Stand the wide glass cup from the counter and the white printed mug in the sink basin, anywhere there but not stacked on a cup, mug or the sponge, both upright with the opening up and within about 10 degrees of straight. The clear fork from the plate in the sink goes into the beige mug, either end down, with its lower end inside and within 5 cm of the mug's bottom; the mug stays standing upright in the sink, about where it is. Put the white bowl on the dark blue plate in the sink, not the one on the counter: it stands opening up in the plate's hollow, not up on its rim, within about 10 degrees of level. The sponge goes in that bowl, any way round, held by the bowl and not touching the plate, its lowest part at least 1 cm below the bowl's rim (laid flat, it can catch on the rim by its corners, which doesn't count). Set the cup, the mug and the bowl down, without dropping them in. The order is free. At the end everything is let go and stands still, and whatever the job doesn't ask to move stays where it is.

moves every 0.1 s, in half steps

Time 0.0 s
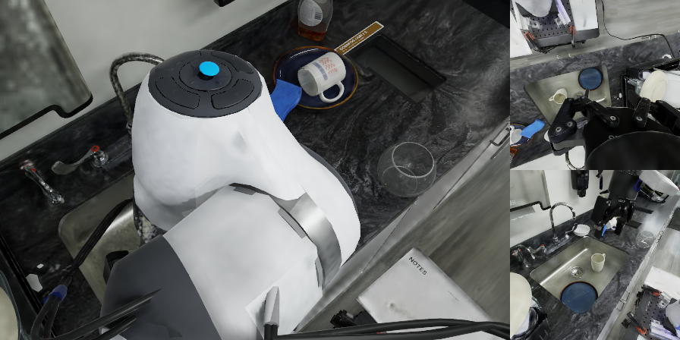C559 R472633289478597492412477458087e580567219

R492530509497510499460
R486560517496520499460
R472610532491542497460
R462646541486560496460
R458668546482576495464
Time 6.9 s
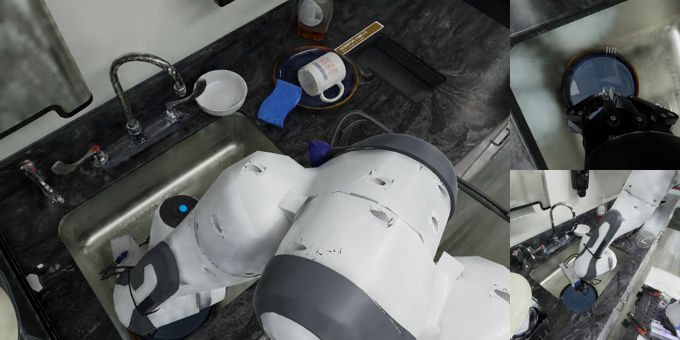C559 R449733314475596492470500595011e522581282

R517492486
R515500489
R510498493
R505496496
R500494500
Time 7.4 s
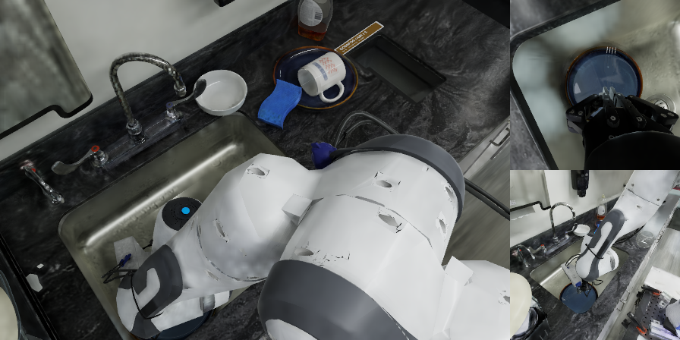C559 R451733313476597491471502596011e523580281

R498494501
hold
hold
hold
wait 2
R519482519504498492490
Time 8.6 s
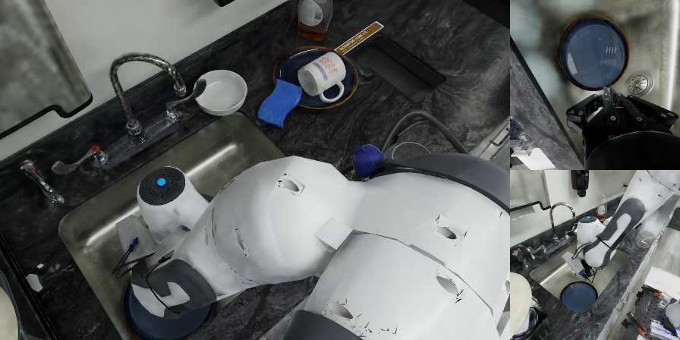C559 R466718327502600503462498593011e527572270

R591378612539480436490
R590388617540478431490
R591400620540476431490
R589408625539474429490
R591426631536476432490
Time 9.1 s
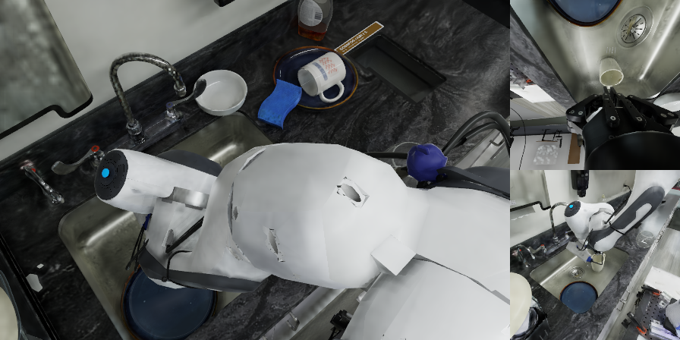C559 R488695350543585531448495585011e532569265

R592440635532476436490
R571516616527478446490
R552586595521482454490
R520650559511486467490
R494686533504490480490
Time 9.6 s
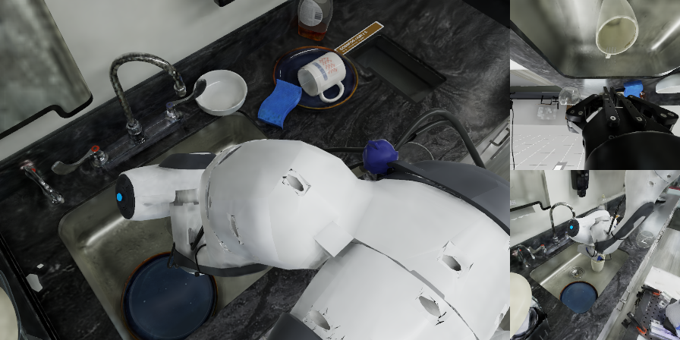C559 R505698366562561548440498580011e523574270

R475682522500490492490
R470666520497492497490
R470616518496492499490
R469576516496492501490
R470548511495492504490
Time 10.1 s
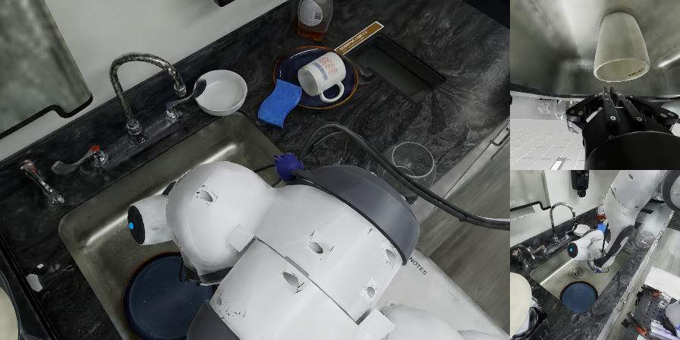C559 R505717368565557550439499579011e510586276

R471536509493494504490
R474534504493494504523
R475534501492494502523
R480534498492494502522
R487528498492496500514
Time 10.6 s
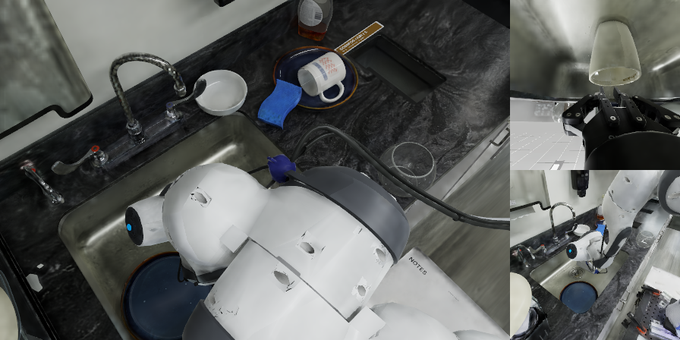C559 R502719368563559551438498578031e509588276

R494518500494498500505
R496510501
R498506501
R497504499
R499502496
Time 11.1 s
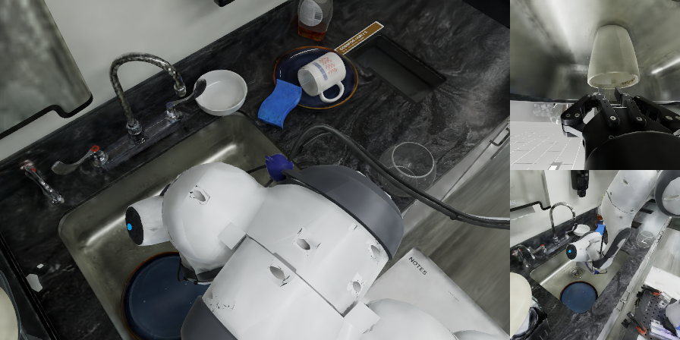C559 R502721369562559551437500578033e508589277

R499502496
R501502496
hold
hold
hold
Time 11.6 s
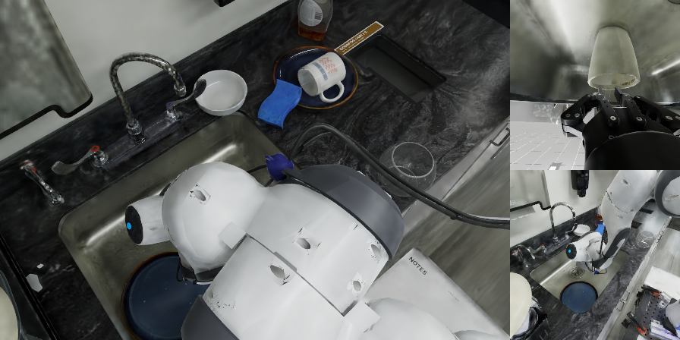C559 R502721369562560550437500578033e509589277

R489472491
R478442482
R473402508490488507500
R473364535481476514500
R488356577468462526500
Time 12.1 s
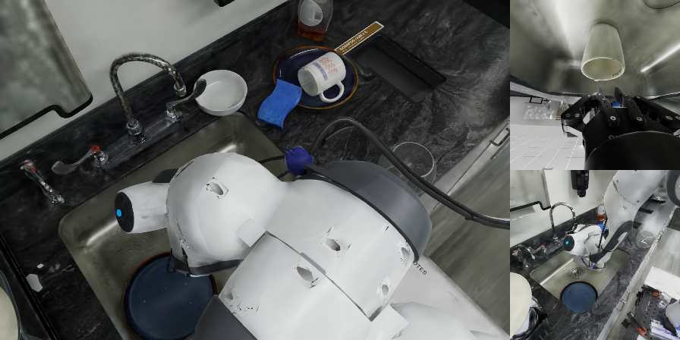C559 R495711372556565551431503572033e514584276

R505366605457452536500
R522392612454446539506
R528428577465458530506
R517450562468462526500
R495472533477468520500
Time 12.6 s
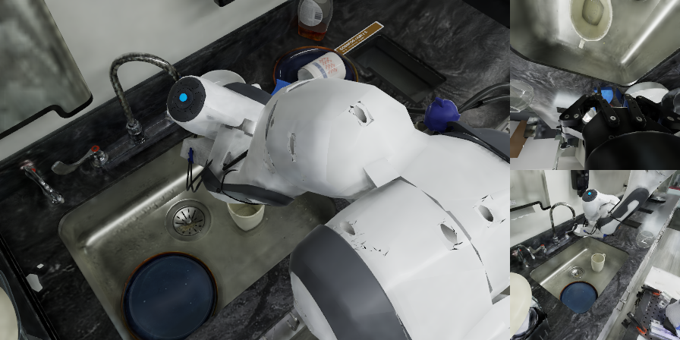C559 R499693393526586543414501550039e533574280

R486476542473466521500
R488476541478470517500
R494470561473466521500
R495474558478468517500
R498476580471462521500
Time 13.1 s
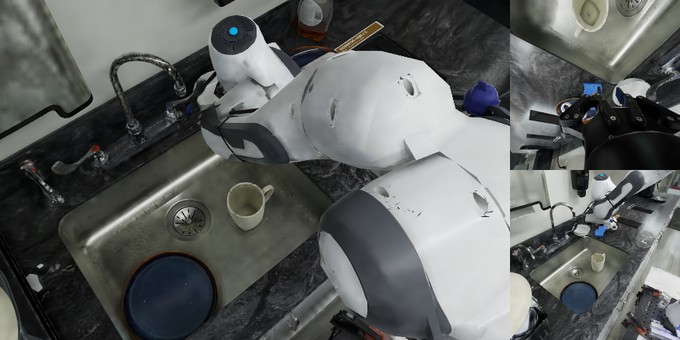C559 R498687403504594533405493532039e539575286

R495488566474470516500
R492484590465462521500
R485498609461458524500
R481504596469466520500
R479518603472468519500
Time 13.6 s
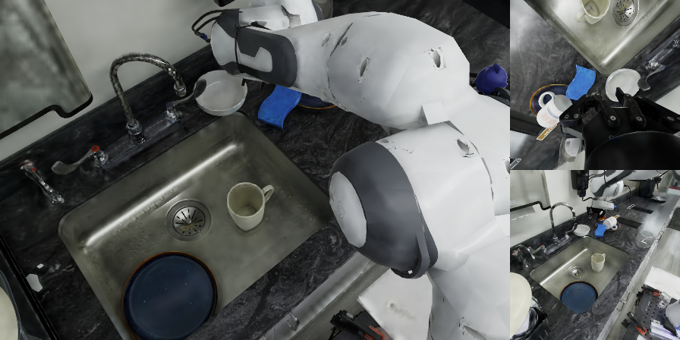C559 R500682419485598514402483512039e544585300

R477526582475474514500
R466550561479478513500
R463574543482484510500
R468566525487490506500
R476546511490494501500
